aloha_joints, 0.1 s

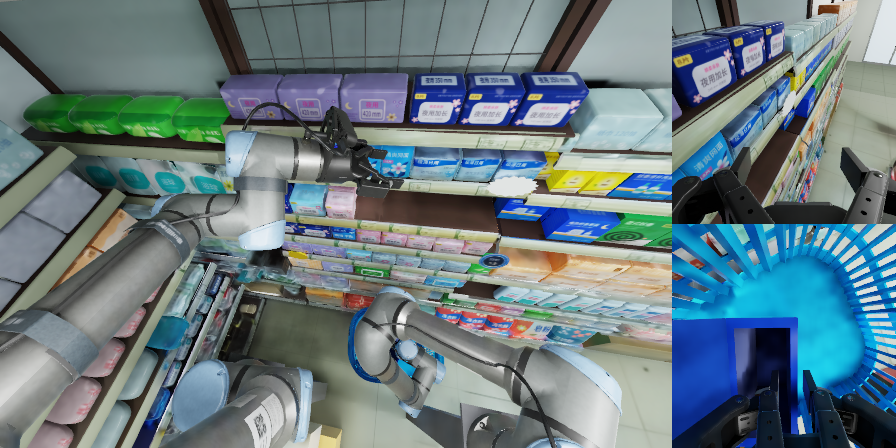R joints -26 -213 -90 33 86 86, 247 -153 -651, 7 -3 -100, -39 -92 0, 25. L joints -84 -77 -126 -31 30 50, 462 -9 382, 38 -83 -41, -91 -42 0, 85. Camera 68 1 765, 53 18 -83, 19 -98 -10
[-1.463, -1.349, -2.197, -0.545, 0.528, 0.866, 0.97, -0.454, -3.713, -1.570, 0.576, 1.495, 1.500, 0.29]

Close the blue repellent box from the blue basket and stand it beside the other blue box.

[-1.463, -1.349, -2.197, -0.545, 0.528, 0.866, 0.97, -0.453, -3.717, -1.564, 0.572, 1.495, 1.500, 0.29]
